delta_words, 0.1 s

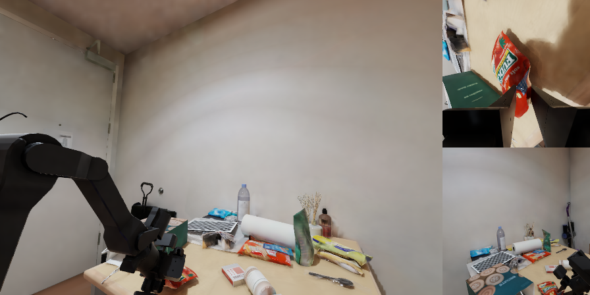R -161 339 563, 13 72 68, -10 69 -72, 15. Camera 387, 0 -10 100, 100 -3 0

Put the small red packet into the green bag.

R left 4 up 23 near 10 ccw 1 close 15
